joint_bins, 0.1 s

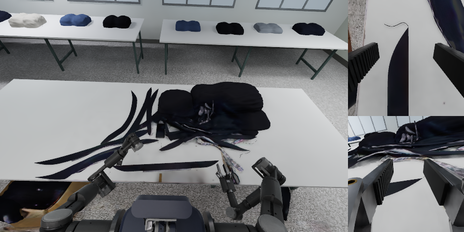R joints -31 60 -53 -109 -43 104 145, 473 -404 80, 99 9 -13, 7 -98 -17, 43. L joints -127 -88 138 -94 -13 137 -139, 485 372 103, -4 43 -90, 100 7 0, 72. Camera -53 -17 1211, 67 -1 -74, 1 -100 3

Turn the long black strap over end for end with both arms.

128 128 128 128 128 128 128 152 128 128 128 127 128 128 128 255
